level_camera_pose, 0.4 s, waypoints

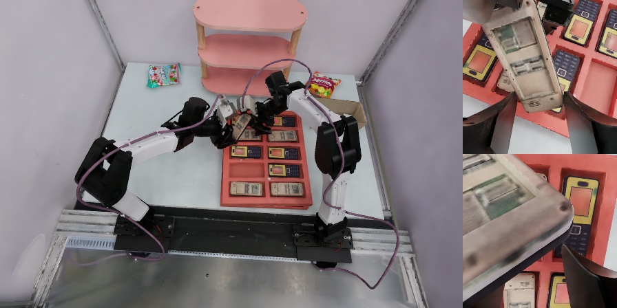R 106 847 579, -61 79 4, -7 -11 99, 60. L 15 802 509, 85 44 30, 36 -7 -93, 54. Camera 946, 1 88 47, 100 -2 0
R526712395439579504493489599060 L504701377585544530536493407054

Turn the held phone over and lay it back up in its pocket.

R526712395439579504493489599059 L499703372585543529535493407013
